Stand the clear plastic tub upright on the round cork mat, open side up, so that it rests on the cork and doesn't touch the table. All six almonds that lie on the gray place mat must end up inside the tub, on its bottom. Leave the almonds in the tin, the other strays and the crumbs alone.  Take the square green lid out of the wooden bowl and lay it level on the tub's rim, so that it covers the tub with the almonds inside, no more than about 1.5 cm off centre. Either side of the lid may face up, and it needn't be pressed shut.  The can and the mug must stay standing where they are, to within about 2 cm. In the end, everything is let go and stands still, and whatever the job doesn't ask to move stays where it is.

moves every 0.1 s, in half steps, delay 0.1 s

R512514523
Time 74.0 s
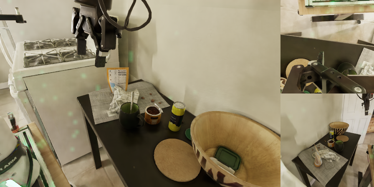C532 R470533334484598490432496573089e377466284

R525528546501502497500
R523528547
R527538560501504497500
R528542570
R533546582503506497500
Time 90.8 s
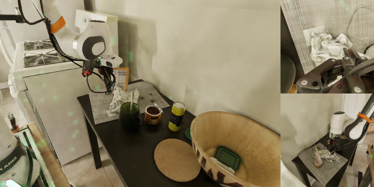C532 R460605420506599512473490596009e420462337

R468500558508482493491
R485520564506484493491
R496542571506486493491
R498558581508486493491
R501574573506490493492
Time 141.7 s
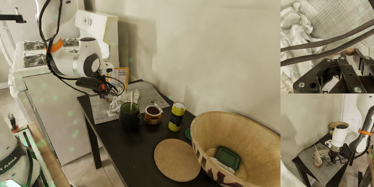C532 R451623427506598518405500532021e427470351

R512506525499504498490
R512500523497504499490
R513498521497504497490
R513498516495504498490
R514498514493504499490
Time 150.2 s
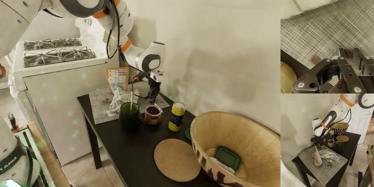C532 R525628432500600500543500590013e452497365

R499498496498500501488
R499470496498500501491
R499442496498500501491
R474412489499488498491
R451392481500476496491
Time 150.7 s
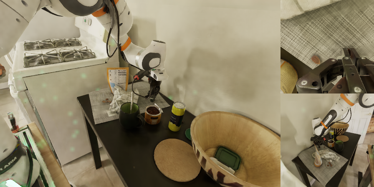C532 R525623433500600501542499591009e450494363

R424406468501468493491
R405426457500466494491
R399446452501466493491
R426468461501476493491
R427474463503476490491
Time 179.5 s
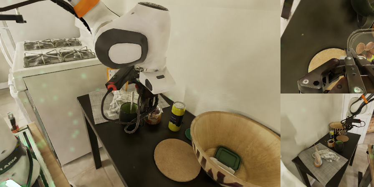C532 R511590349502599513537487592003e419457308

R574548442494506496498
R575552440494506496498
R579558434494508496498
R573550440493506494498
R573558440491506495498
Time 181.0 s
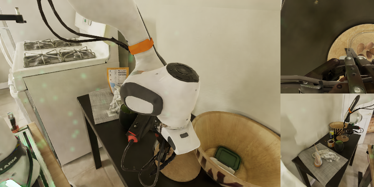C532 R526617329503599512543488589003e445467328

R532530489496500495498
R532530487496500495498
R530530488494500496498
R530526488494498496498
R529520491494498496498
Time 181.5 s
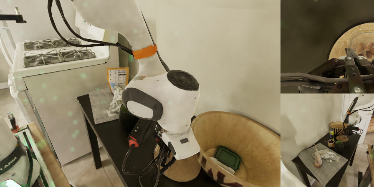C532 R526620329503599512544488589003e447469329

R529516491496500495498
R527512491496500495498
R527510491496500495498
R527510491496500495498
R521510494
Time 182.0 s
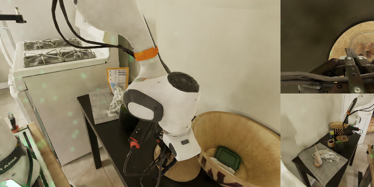C532 R528621328504599511543488589003e449471330

R513510495
R507506497
hold
hold
R498496501
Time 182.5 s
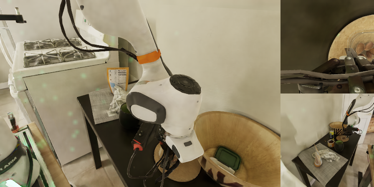C532 R530623328505599510543489590003e451472331

R498496501
R496496501
R496496501
R496496501
R496496501
R496496501
R496496501
R496496501500500500519
R496496501500500500519
R496496501500500500517
R496498500500500500508
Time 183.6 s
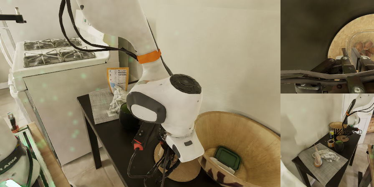C532 R530622328505599510543489589022e450471330

R496470500
R496440500
R502402499497486499500
R501374502497476499500
R506358504497464499500
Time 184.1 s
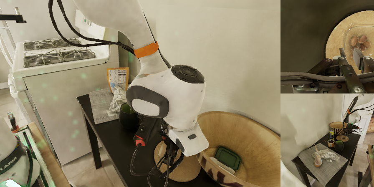C532 R532614327507599509539489592022e446468328

R510352504497458499500
R520354503497454499500
R531358502495452498500
R557374503493450499512
R578390501492448497512
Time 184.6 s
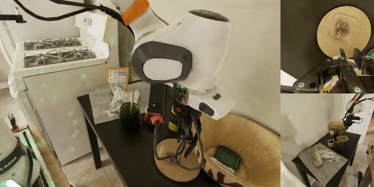C532 R537587329509599512511488599022e432460317

R592438499490452497531
R602482496487456499521
R604518495487460501520
R605550498488462503532
R605566503488462503523
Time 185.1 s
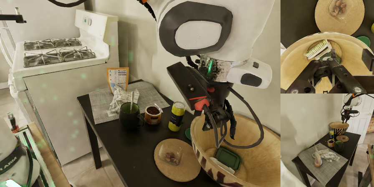C532 R551575331511599513482489598053e435462318

R602574506488464503520
R601578509490464502528
R599578510492464501519
R597578510492464501515
R595580511494462500510
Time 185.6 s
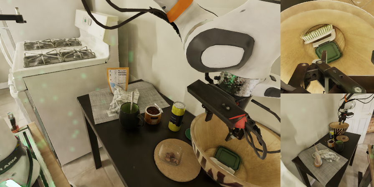C532 R568586332511599511458495591088e452472327

R591584513494462500500
R588586514494462502500
R583592514494462502500
R581596515494462502500
R575598515496464501500
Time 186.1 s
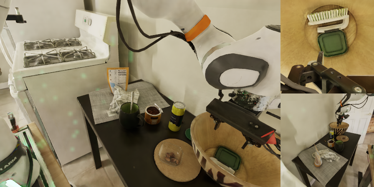C532 R582597333512599510438500578089e464484329

R556580512496474501500
R541578511497484503500
R528572510500490504500
R520570511500492504500
R516568508500494504500
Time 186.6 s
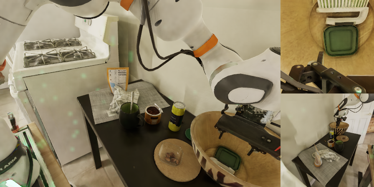C532 R588606334512599510430501572089e472493329

R514562507
R512558508
R512554508
R512552508
R512550508
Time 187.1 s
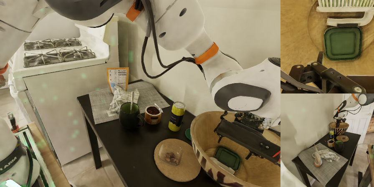C532 R590612334510599510429500571089e475497329

R511552506
R509546507
R509542505
R507536506
R507534506
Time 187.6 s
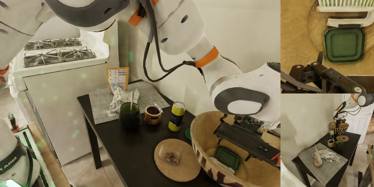C532 R590614334510599510429500571089e476499329

R507532506
R507534506
R507530506
R506522504
R505512502
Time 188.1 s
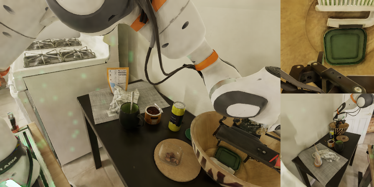C532 R591618335510599510429500570089e477501329

R503500501
R500494500
R497494499
R496496500
R494496500
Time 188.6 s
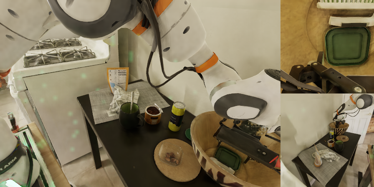C532 R592619335510599510429500570089e477503330

R494496500
R494498500
R494498500
R494498500
R494498500
R489510500493494494500
R485520500489490489500
R482526499486488486500
R480526499486490486500
R484520498488494492500
R487514494491496495500
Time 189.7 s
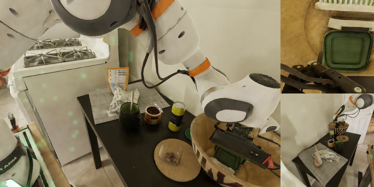C532 R590624336516598506426508566089e477503331

R492510490492498497500
R496508489493498499500
R498510490495498498500
R500512494495498498500
R501510493495498498500
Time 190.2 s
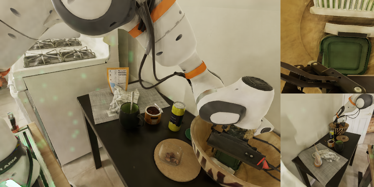C532 R589625335516598505426509566089e477502332

R502508495495498498500
R504506494495498498500
R505506496495498498500
R505506496495498498500
R505506496495498498500
R502506495
R503506497
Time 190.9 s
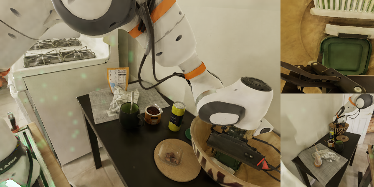C532 R589626335517598505425510566089e477503332

R501506497
hold
hold
hold
hold
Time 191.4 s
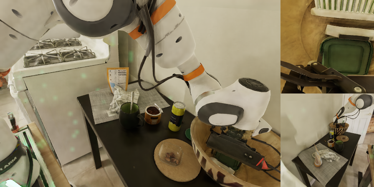C532 R589627335517598504425511565089e477503333

hold
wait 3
R507498495
R510498492
R510498494
R512500493
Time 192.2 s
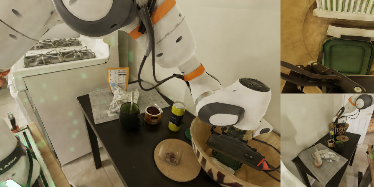C532 R590626334518598503425511565089e477503332

R512502493
R510506494504500505500
R507508497508498510500
R504510499512498513500
R503510501514498514500
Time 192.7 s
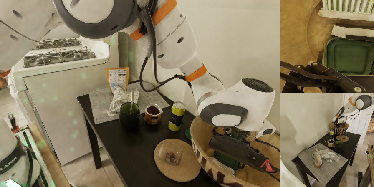C532 R591626332516599503425510566089e478504332

R502508506513498512500
R504506509510496509500
R503504512509496507500
R502504514509496505500
R501504513509496505500
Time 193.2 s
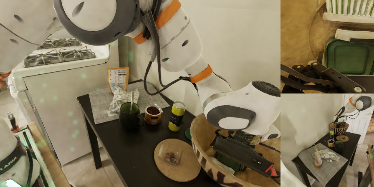C532 R591627332512599506425506566089e479506329

R501502508508496503500
R501502504505496502500
hold
hold
R498500505
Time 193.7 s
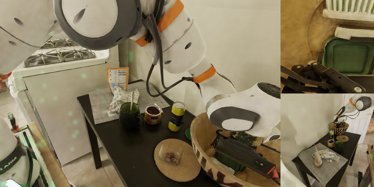C532 R591627332511599509424502565089e480507328

R498500505
hold
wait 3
R497502499501500502500
R497506499501500504500
R499508498
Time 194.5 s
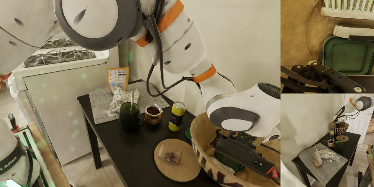C532 R591628333510599510424501565089e480507328

R501510497
R503508497501500502460
R505506496503500501460
R504504494500500500460
R500500500500500500460
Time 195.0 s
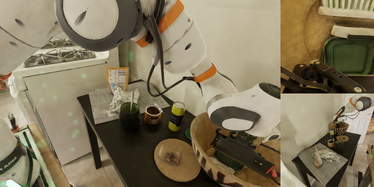C532 R591628334509599510424500565083e480507328

R500500500500500500460
R500500500500500500460
hold
R503478503
R505456507
R506432509
R503412507
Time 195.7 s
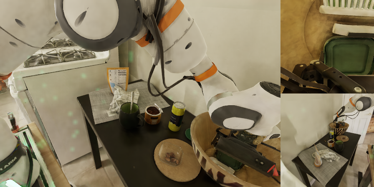C532 R592626335510599511424500564083e479507328

R478390505498516501490
R454376499496532501490
R422374495495544504490
R395374495495552504490
R374382493496554506490
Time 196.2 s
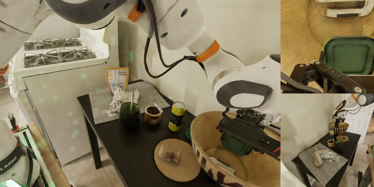C532 R591607337512599511432500574083e473496329

R361386492495556504490
R352396491495556504490
R348404492496558501490
R355424494497552499490
R365440496499548496490
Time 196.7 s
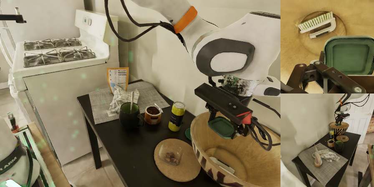C532 R572588338511599506460499592083e455476331

R376454496499542496490
R381468499499540496490
R383476500499540496490
R389482502500538494490
R391496503500538494490
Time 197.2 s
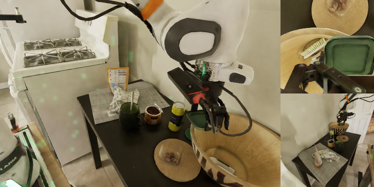C532 R552582339511599501485500599083e439464325

R393506507501538493490
R397514507501538493490
R403526507503538492490
R412536507503538492490
R421542506503536492490
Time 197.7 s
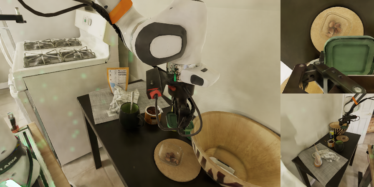C532 R534587340510599497508502600083e430460319

R458554502504538490490
R495562498504540488490
R517560495503536486490
R544562491501534487490
R562566488501530487490
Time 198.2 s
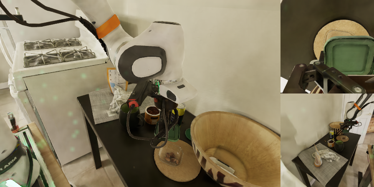C532 R528599340513599496531500595083e432461322

R576566484501530487490
R566570488500522489490
R552570490499512492490
R535564495498506494490
R527552498
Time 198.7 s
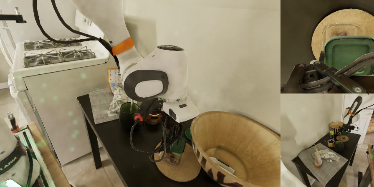C532 R535612337516599494543499590083e442467331

R523538499
R522524502
R513514501501498497490
R507506501502498499490
R501502502503500501490
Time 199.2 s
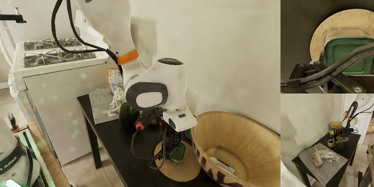C532 R535619337515599493544500590083e448472335

R496500501503500503490
R492502501502500506490
R489502500
R494498500
R497496503
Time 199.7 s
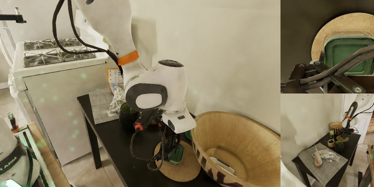C532 R534620337513599493544501590083e448472335

R499496503
R499496503
R501494502
R501494502
R500494500
R501494502
R501494502
R501494502
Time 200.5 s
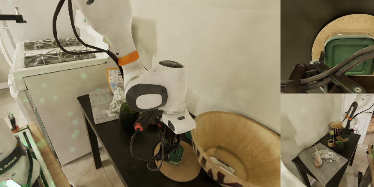C532 R534620337513599493544501590083e448472335

R499494503
R499494503
R498496501
hold
hold
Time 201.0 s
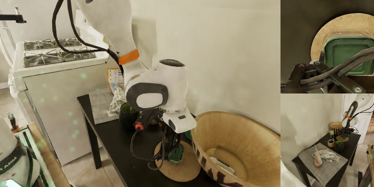C532 R534619337513599494544500590083e448472334

hold
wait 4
R497502499500500500514
R499500498500500500506
R500500500500500500506
hold
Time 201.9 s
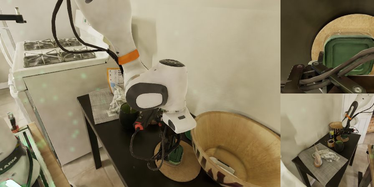C532 R534620337512599494544500590089e448471334

hold
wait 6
R501476502
R501450502
R500418500
R499392496
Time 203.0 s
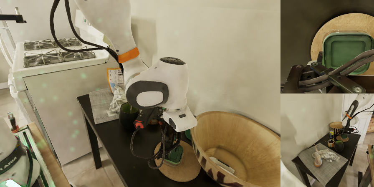C532 R534615337512599495543499590089e445469332

R495414498
R490444497
R488478498
R490498496
R493504494494504500500
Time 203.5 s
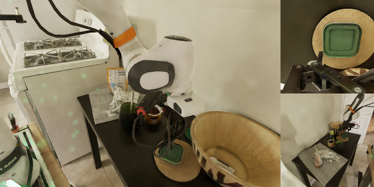C532 R534604338512599497542498591089e438464327

R498504494494504500500
R500502496
R503500497
R503502497
R504502499
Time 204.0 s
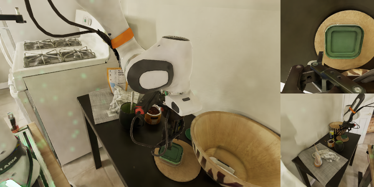C532 R533604337512599494544500590089e438464327

R504502499
R504502499
R504502500
R504502500
R504500500
R504500500
R505498502
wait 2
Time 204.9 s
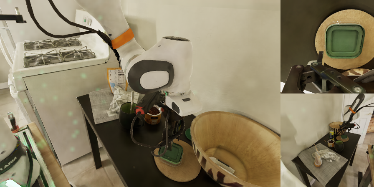C532 R534604337512599494544500590089e438464328

hold
hold
hold
hold
hold
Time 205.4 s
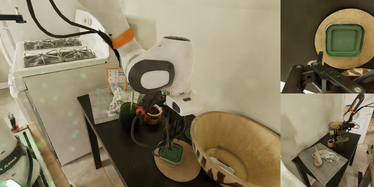C532 R534604337512599493544501590089e438464328

hold
hold
hold
hold
hold
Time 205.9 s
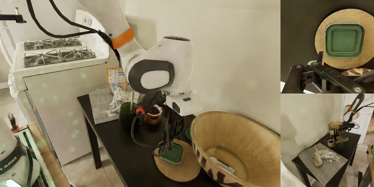C532 R534604337512599493544501590089e438464328

hold
hold
hold
hold
hold
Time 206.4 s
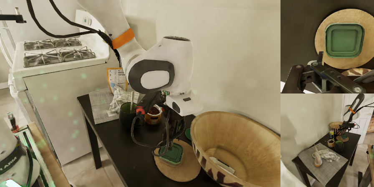C532 R534604337512599493544501590089e438464328

done
